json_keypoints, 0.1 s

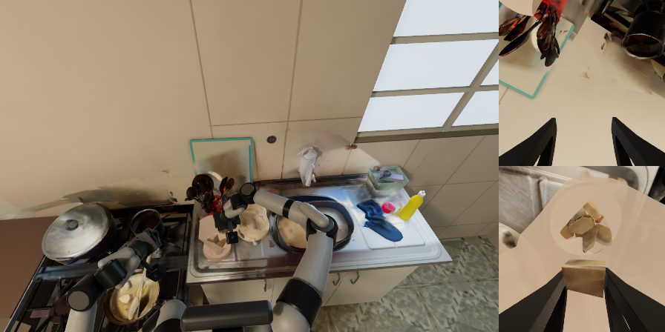R 403 40 316, 1 25 -97, -21 95 24, 30. L 284 262 508, 78 -2 -63, -31 86 -41, 47. Camera -129 -46 1221, 70 -4 -71, -8 -100 -2
{"right": {"points": [402.3, 9.8, 432.6, 408.1, 15.9, 310.3, 397.8, 63.3, 322.4]}, "left": {"points": [191.2, 264.4, 583.2, 274.2, 290.4, 494.0, 294.7, 233.0, 521.4]}}

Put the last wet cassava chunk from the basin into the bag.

{"right": {"points": [402.0, 22.3, 408.9, 403.4, 42.8, 290.2, 399.2, 61.7, 295.1]}, "left": {"points": [191.2, 264.3, 583.2, 273.9, 290.8, 493.7, 294.8, 232.1, 521.6]}}
